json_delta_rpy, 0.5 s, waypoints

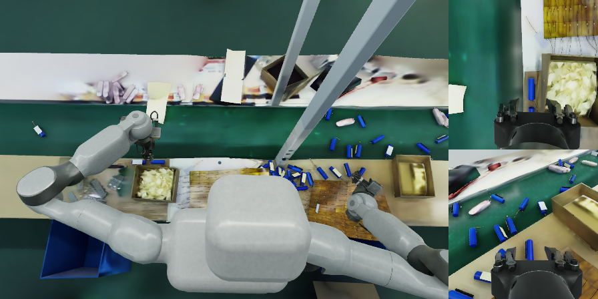R 300 -612 99, 55 -42 -72, -59 -81 2, 60. L 369 343 143, -6 3 -100, -100 -2 6, 59. Camera 16 6 1336, 30 1 -95, 2 -100 -1

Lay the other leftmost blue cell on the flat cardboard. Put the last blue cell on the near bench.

{"right": {"position": {"x": -12.3, "y": 5.8, "z": 18.8}, "rotation": {"roll": -0.2, "pitch": 0.2, "yaw": -0.1}}, "left": {"position": {"x": 0.1, "y": 0.1, "z": 0.0}, "rotation": {"roll": -0.3, "pitch": 0.0, "yaw": -0.4}, "grip": 0.67}}
